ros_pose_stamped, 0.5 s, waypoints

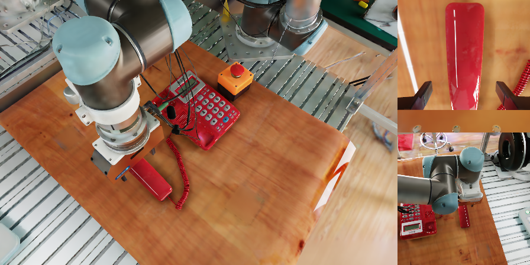R 616 47 59, 0 0 -100, -100 7 0, 82. Camera 731 300 653, -40 -28 -87, -62 78 3
pose: {position: {x: 0.6160, y: 0.0474, z: 0.0592}, orientation: {x: -0.682, y: 0.731, z: 0.001, w: 0.002}}
gripper: {position: 0.0819}

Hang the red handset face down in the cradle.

pose: {position: {x: 0.6146, y: 0.0468, z: 0.0451}, orientation: {x: -0.682, y: 0.731, z: 0.002, w: 0.000}}
gripper: {position: 0.0827}
